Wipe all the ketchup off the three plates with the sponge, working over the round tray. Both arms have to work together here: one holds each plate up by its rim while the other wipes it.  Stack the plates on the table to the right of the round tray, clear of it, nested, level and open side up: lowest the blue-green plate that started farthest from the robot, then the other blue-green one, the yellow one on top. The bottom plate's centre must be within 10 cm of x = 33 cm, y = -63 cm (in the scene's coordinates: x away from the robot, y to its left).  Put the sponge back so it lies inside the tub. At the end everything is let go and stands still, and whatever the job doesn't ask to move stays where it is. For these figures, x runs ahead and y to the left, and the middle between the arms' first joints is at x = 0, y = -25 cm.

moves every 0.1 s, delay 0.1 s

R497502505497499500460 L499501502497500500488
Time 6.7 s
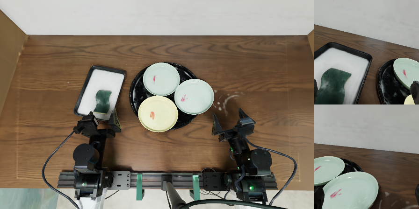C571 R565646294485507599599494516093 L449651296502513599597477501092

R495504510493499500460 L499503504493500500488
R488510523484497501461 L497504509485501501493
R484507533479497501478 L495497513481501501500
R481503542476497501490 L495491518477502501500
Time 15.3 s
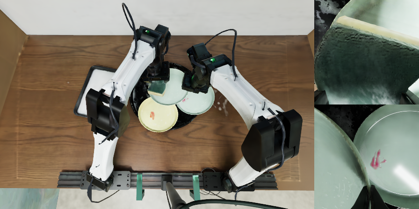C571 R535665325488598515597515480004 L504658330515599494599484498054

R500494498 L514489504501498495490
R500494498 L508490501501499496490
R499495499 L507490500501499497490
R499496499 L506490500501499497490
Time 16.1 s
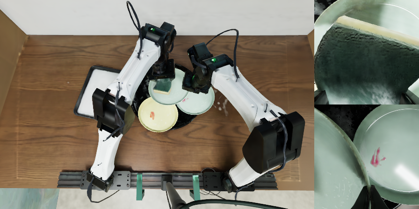C571 R535664324488598516596515478004 L508657331519598493598481501054

L502494500
L501495500
L500495500
L500495500
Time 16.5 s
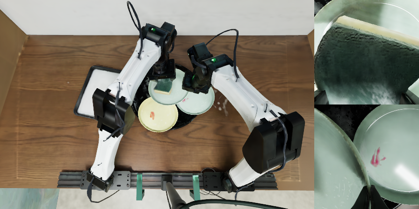C571 R535664324488598516596515478004 L509657331519598493598481501054

L500495500
L500495500
L500495500
L500496500
L500496500
L500496500
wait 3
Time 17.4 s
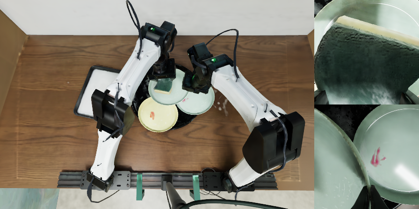C571 R535664324488598516596515478004 L509656331520598494598480500054

hold
L501505500
L503509499
L506518497
L506527493497501502490
L505531492496501503490
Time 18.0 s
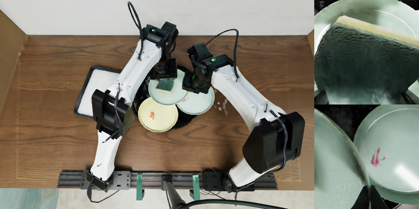C571 R535664324488598516596515478004 L511657332522598497598478499054

L503532492496500503490
L500528493497499503490
L497523493497499503490
L489519496498499503490
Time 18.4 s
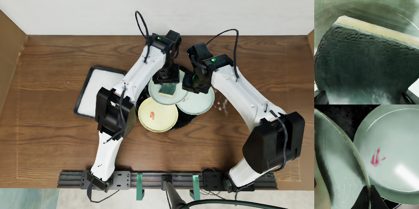C571 R535664324488598516596515478004 L514665331521598496598479498054

L482517499
L486513493497488502490
L492511487494476503490
L498509484494477503490
